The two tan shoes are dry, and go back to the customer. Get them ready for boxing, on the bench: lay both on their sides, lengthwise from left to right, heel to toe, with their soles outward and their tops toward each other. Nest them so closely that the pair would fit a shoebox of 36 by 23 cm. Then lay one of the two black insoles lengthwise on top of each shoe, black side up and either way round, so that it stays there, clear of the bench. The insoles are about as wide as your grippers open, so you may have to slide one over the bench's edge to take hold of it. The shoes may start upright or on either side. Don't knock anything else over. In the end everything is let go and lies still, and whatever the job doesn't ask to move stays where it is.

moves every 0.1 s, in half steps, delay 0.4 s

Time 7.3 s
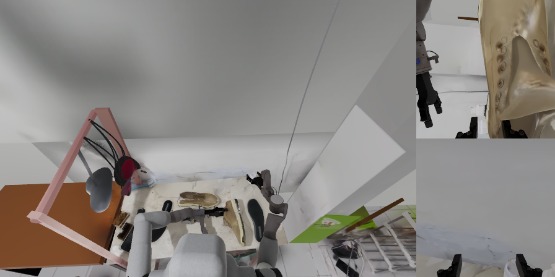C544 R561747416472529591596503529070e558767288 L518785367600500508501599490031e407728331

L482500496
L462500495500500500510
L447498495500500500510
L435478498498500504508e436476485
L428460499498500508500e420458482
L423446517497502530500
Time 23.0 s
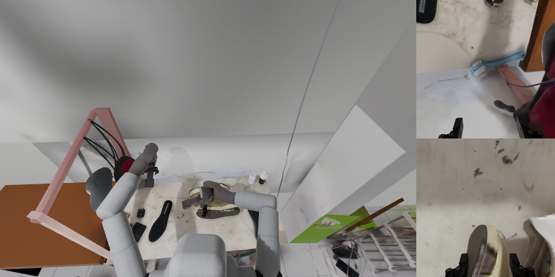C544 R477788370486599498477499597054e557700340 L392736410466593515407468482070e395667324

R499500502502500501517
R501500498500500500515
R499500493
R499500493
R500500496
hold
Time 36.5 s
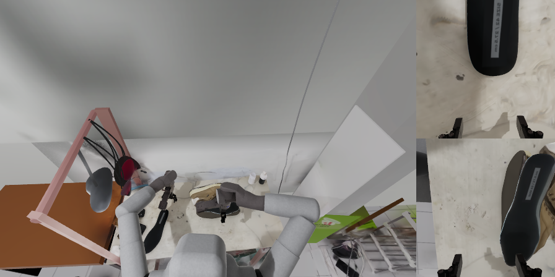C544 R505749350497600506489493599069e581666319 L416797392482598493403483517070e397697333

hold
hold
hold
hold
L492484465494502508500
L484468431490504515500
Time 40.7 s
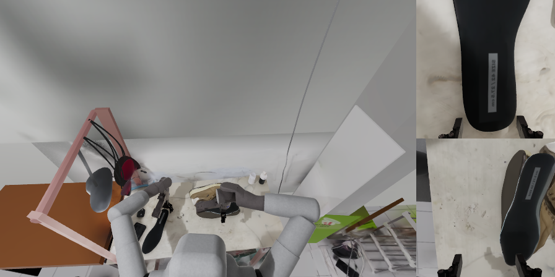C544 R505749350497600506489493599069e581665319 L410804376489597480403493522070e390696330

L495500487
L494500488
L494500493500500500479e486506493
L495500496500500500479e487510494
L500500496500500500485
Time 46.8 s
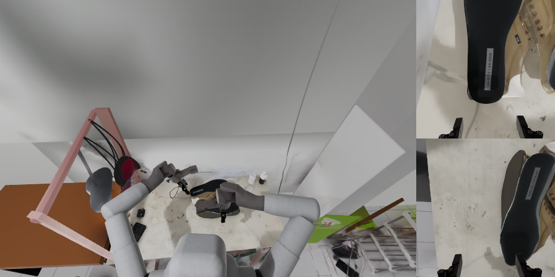C544 R505749350497600506489493599069e581665319 L450766399535594505537491407070e390681327

hold
hold
hold
hold
hold
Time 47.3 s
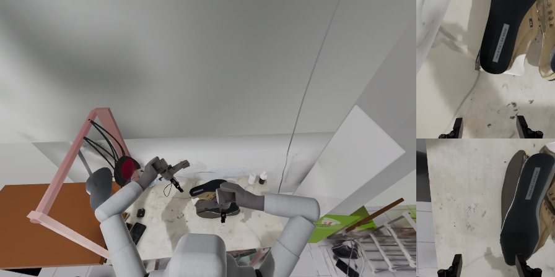C544 R505749350497600506489493599069e581665319 L440761398531595501552484416070e387678324

hold
hold
hold
hold
hold
hold
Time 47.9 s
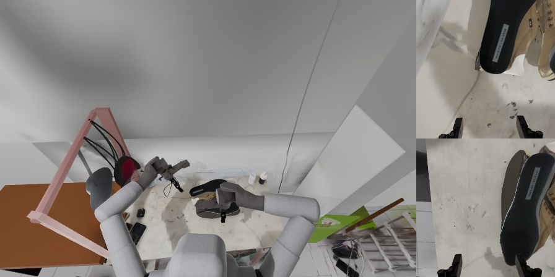C544 R505749350497600506489493599069e581665319 L440760398531595501552484416070e387678324

hold
hold
hold
hold
hold
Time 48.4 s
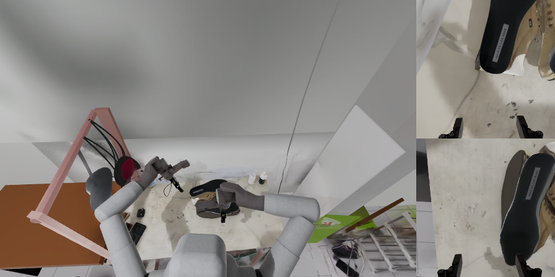C544 R505749350497600506489493599069e581665319 L440760398531595501552484416070e387678324

hold
hold
hold
hold
hold
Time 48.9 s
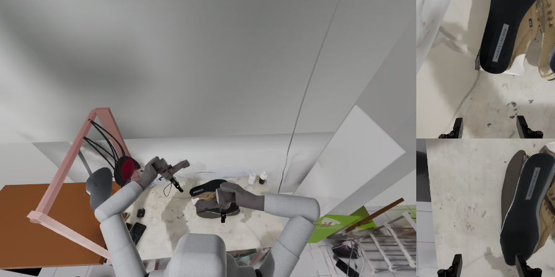C544 R505749350497600506489493599069e581665319 L440760398531595501552484416070e387678324

done
